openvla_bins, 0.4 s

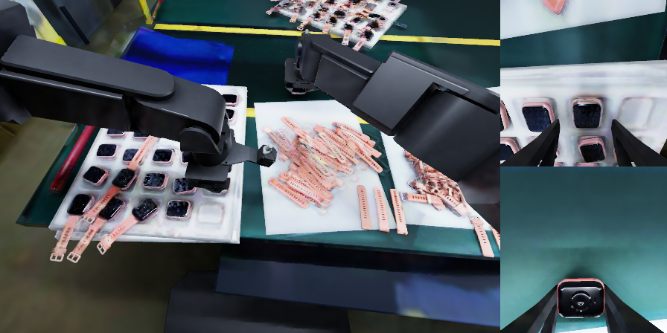R 143 -233 659, 2 16 99, 100 5 -3, 43. L -64 21 440, 0 50 87, -9 86 -49, 53. Base. Camera 464, 0 -51 -86

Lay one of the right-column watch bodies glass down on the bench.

128 128 128 128 128 129 82 126 134 137 125 126 125 137 128 128 128
